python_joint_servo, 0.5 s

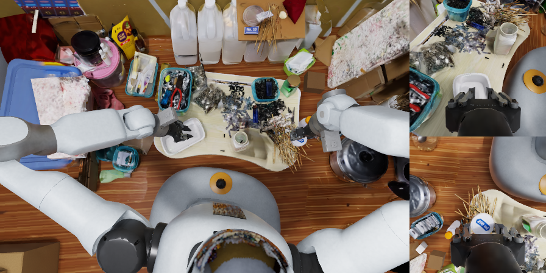R joints -106 -66 36 113 -30 32 -7, 382 -263 168, 0 0 -100, -25 97 0, 56. L joints 137 28 -65 -117 -73 21 10, 367 146 85, 16 -48 -86, -90 -44 8, 26. Camera 112 54 1128, 23 3 -97, 13 -99 0
right.servo_j([-1.852, -1.154, 0.624, 1.971, -0.515, 0.558, -0.119])
right.gripper.move(0.056)
left.servo_j([2.398, 0.492, -1.140, -2.035, -1.268, 0.370, 0.182])
left.gripper.move(0.026)

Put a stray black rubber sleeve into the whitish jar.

right.gripper.move(0.015)
left.servo_j([2.395, 0.839, -1.235, -2.071, -1.465, 0.568, 0.018])
